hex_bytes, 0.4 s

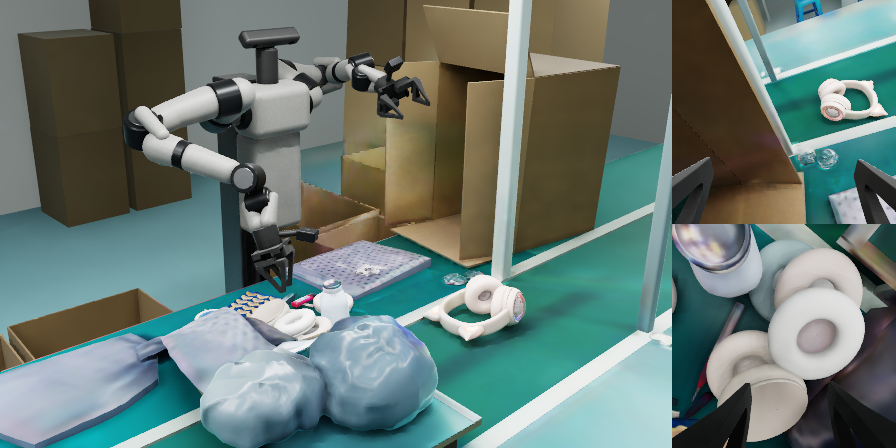R -113 696 1523, 32 92 -21, -19 -15 -97, 48. L 206 403 1999, 59 37 -72, -81 28 -52, 89. Camera 818, 0 34 94, 100 0 0

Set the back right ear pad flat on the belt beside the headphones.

8007DD8CD7BF7F37F375280080080080080080001A
